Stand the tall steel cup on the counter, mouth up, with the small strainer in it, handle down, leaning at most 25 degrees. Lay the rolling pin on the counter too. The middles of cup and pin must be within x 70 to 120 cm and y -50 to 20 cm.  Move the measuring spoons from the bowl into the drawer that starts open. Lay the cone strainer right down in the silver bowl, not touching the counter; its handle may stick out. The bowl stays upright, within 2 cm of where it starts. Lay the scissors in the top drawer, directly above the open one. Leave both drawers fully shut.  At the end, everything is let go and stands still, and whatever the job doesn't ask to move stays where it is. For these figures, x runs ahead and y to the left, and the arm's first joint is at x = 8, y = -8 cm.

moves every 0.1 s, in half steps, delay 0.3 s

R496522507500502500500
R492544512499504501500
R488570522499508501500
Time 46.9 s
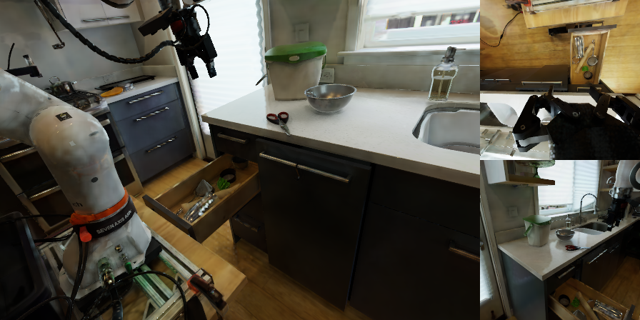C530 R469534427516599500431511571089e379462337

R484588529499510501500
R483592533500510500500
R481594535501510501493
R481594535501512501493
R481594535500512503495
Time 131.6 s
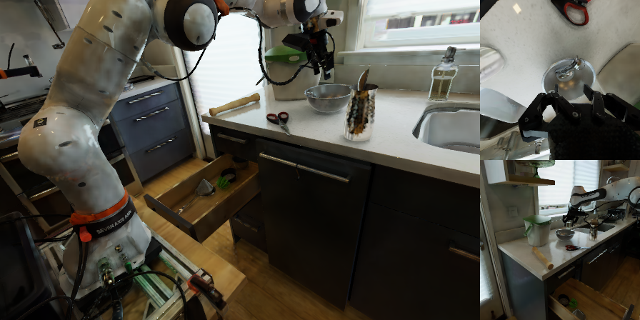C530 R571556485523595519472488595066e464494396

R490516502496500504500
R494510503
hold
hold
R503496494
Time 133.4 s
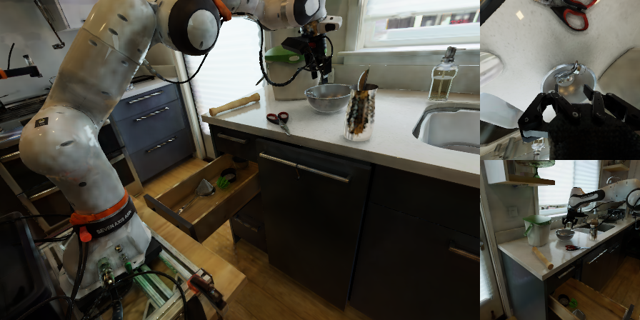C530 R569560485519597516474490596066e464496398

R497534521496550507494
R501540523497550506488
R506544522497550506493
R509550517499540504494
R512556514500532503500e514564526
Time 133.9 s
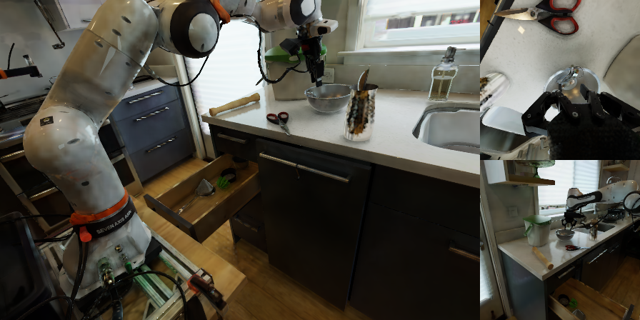C530 R566564487518598508499492600049e464500402

R513558509501520501500
R513554504503512500500
R513544501503508500500
R511532502503506497500
R513528504503504497500
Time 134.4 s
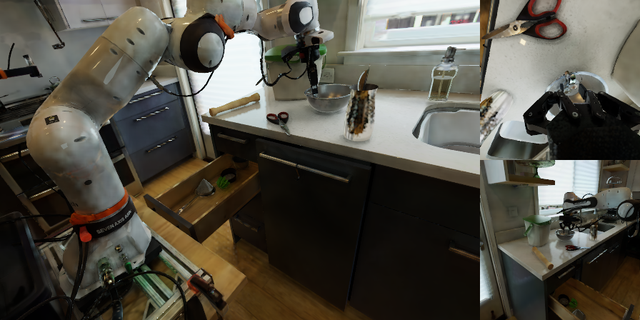C530 R565572489516599503517495598043e464508407

R510530504503504497500
R510532504
R511536502
R510538501
R510534501
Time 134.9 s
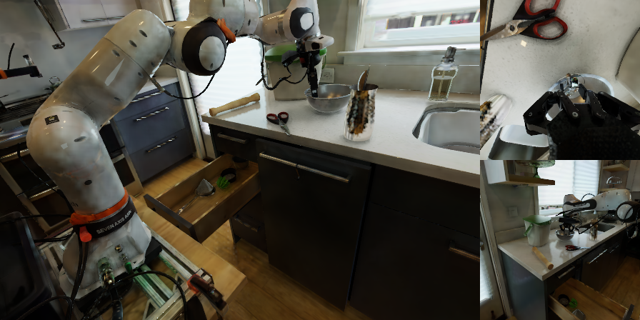C530 R565575489515599503518495598043e465509407

R509526503
R509520503
R509516503
R510516501
R510516501
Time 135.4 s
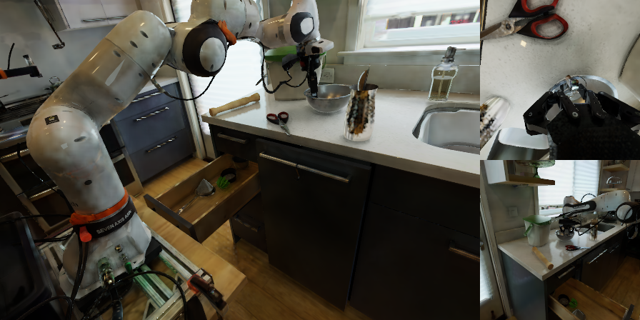C530 R565578489515599502518495598043e465510407

R508514500
R507510498503502497460
R506504497501500499460
R503500497501500499460
R499494499500498500470
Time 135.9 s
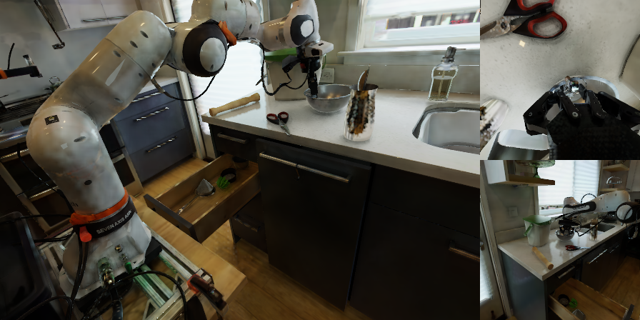C530 R566580489516599504519493598040e465510407

R496494502500498500477
R494494500500498500477
R494494500500500500477
R496494499
R499494499
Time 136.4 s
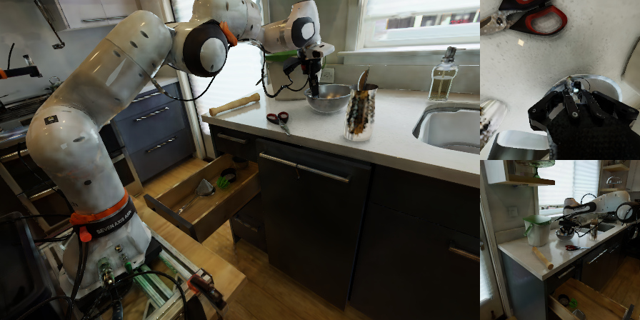C530 R567581489517598504519493598023e466510407

R500496497
hold
hold
hold
hold
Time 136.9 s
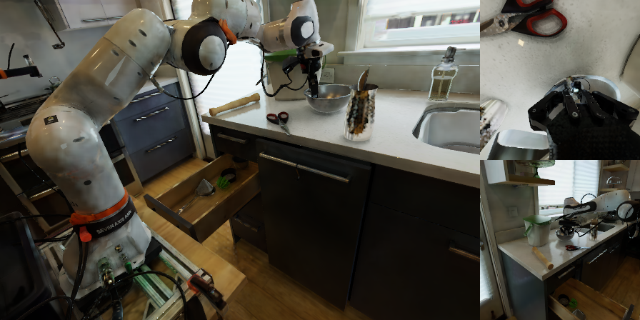C530 R566580489517598504519493598023e465508406

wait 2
R497476500
R496450499503500497490
R491420495504500496490
R486400492504500496490
R474394484504498496490
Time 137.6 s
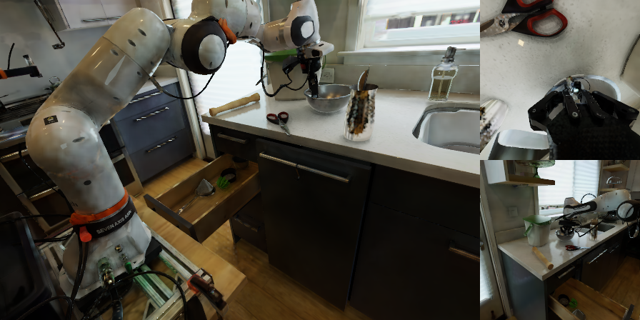C530 R566578489517598504519492598023e465506405

R462398479506494497490
R438424470503488500490
R421448462501482501490
R414470458499480501490
R405488452499476501490
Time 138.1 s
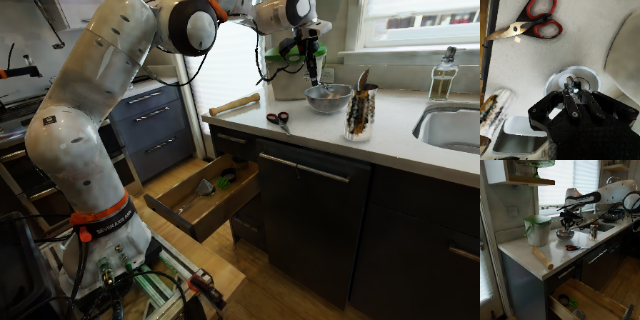C530 R563559488522597509517488598023e460494401

R399500450499472504490
R395506449499470504490
R418504456502478504490
R421502456502478504490
R418500456502476504490
